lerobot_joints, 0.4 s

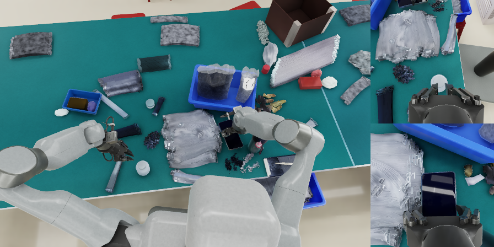R joints 43 75 -127 73 142 -29 3, 597 -161 52, 19 8 -98, 41 -91 0, 81. L joints 90 37 -25 -110 -59 1 38, 363 301 200, 7 -42 -91, -99 -17 0, 20. Camera -41 44 1384, 45 3 -89, 10 -100 2
{"right_j1.pos": 43.0, "right_j2.pos": 74.7, "right_j3.pos": -126.5, "right_j4.pos": 72.6, "right_j5.pos": 142.0, "right_j6.pos": -29.1, "right_j7.pos": 3.5, "right_grip.pos": 90, "left_j1.pos": 90.1, "left_j2.pos": 36.8, "left_j3.pos": -24.8, "left_j4.pos": -109.6, "left_j5.pos": -58.7, "left_j6.pos": 1.4, "left_j7.pos": 38.0, "left_grip.pos": 22}

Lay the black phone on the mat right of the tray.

{"right_j1.pos": 58.0, "right_j2.pos": 71.5, "right_j3.pos": -124.0, "right_j4.pos": 92.0, "right_j5.pos": 151.1, "right_j6.pos": -23.9, "right_j7.pos": 15.1, "right_grip.pos": 67, "left_j1.pos": 90.1, "left_j2.pos": 36.8, "left_j3.pos": -24.8, "left_j4.pos": -109.6, "left_j5.pos": -58.7, "left_j6.pos": 1.4, "left_j7.pos": 38.0, "left_grip.pos": 22}
